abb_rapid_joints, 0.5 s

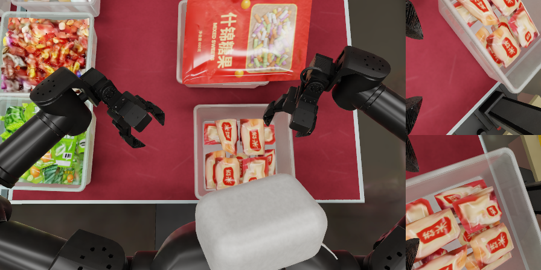R joints -67 -51 80 -98 -4 -24 91, 330 -169 166, -37 15 -92, 36 93 0, 84. L joints -58 71 -71 -112 13 -4 -81, 315 211 190, -32 -38 -87, -76 65 -1, 73. Camera 151 67 1124, 17 0 -99, 0 -100 0
T_ROB_R: MoveAbsJ [-66.8,-51.3,79.5,-97.9,-3.6,-24.4,91.0], vmax, fine, tool0;
T_ROB_R: g_MoveTo 84.0;
T_ROB_L: MoveAbsJ [-58.5,71.5,-70.7,-111.8,12.5,-4.0,-81.1], vmax, fine, tool0;
T_ROB_L: g_MoveTo 73.0;

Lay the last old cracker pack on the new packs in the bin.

T_ROB_R: MoveAbsJ [-64.6,-74.4,77.7,-94.9,-16.1,-27.0,86.4], vmax, fine, tool0;
T_ROB_R: g_MoveTo 84.1;
T_ROB_L: g_MoveTo 73.6;
